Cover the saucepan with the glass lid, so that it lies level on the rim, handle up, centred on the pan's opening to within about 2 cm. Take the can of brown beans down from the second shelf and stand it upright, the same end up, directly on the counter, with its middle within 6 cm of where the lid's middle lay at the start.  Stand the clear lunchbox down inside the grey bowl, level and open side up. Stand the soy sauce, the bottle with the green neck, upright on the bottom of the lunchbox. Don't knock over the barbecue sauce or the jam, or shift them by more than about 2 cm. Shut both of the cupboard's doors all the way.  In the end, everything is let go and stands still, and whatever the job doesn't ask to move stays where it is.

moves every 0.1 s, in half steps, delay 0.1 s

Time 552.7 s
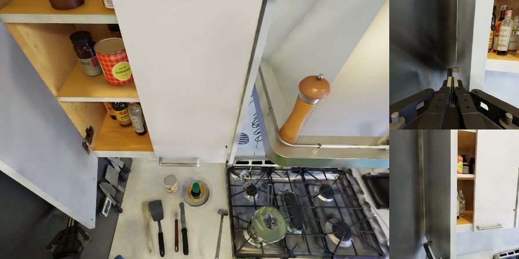C551 R399684304479508597598500521001

R578432532511516501499
R596422537513520502499
R609412547515524502499
R618406555517526501499
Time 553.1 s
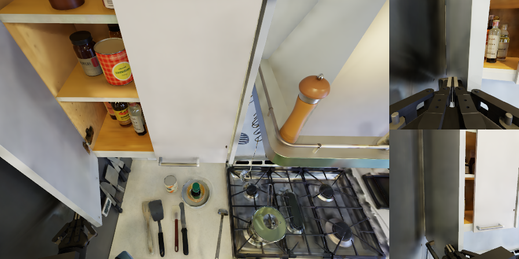C551 R407677308485504599599500515001

R621402565511524501499
R621400571504524501499
R616400577496520499499
R613400582489520499499
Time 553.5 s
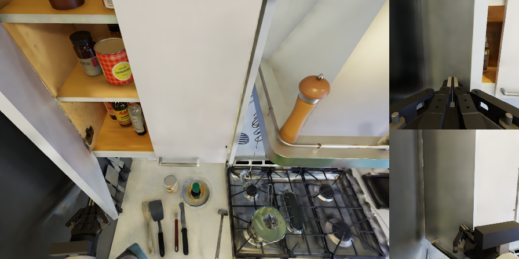C551 R421665316495499600600500505001

R607402590485518500499
R602402595484518501499
R595400604482516501499
R587398608482516501499
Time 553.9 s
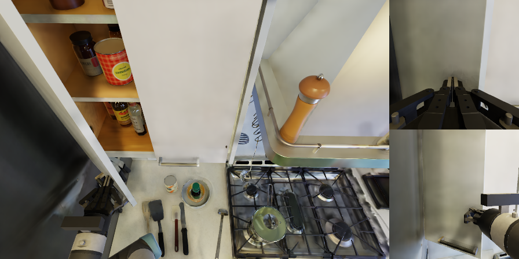C551 R434654326503505600600500497001

R579398615480514502499
R572398619478514502499
R563398623478514504499
R555398626478514504499
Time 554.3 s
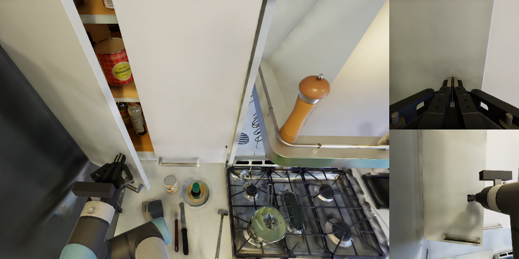C551 R443643340509514599600499491001

R544406616480512504499
R533412607482510503499
R523426587484508503499
R517440574486506502499
